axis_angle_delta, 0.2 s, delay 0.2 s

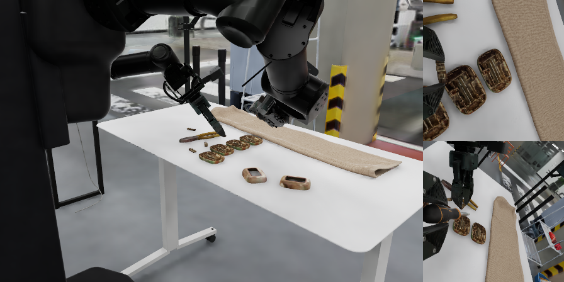R 407 -224 175, 49 77 -40, 50 -63 -60, 26. L 479 13 46, 52 -25 -82, -46 -89 -1, 33. Camera -428 -941 500, 63 70 -35, 74 -67 0

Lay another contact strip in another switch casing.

right position: 0.0 0.0 0.0; rotation: 0.31 0.95 -0.05 0.1; gripper: 0.0
left position: 0.2 -2.8 0.2; rotation: -0.08 0.03 1.00 9.5; gripper: 2.2
